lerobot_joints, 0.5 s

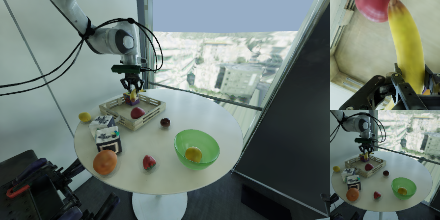R joints 1 34 13 -98 -9 132 -10, 662 146 116, 1 0 -100, -49 87 0, 34. Camera 240 -365 377, 72 48 -50, 57 -82 3
{"j1.pos": 1.2, "j2.pos": 33.9, "j3.pos": 12.7, "j4.pos": -98.1, "j5.pos": -9.3, "j6.pos": 131.7, "j7.pos": -10.4, "grip.pos": 39}

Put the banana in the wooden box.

{"j1.pos": 4.3, "j2.pos": 44.3, "j3.pos": 11.1, "j4.pos": -89.8, "j5.pos": -10.2, "j6.pos": 133.1, "j7.pos": -7.0, "grip.pos": 0}
